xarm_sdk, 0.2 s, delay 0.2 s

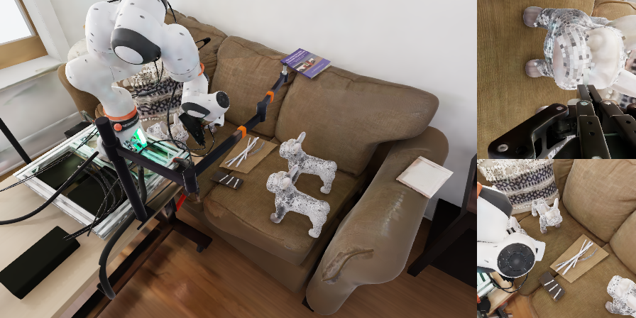R 241 -115 258, 5 66 -75, 8 75 66, 5. Camera -531 -898 1138, 59 38 -71, 55 -84 0
arm.set_servo_cartesian([240.6, -115.2, 257.7, 138.8, -0.9, 174.5])
arm.set_gripper_position(45)

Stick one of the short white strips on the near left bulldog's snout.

arm.set_servo_cartesian([230.2, -119.3, 261.8, 140.3, -1.2, 175.5])
arm.set_gripper_position(0)
